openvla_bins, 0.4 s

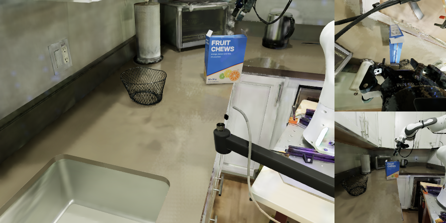R 298 -404 1152, -40 79 46, 3 51 -86, 87. Camera 540, 0 -86 -52

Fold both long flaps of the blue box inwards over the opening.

done
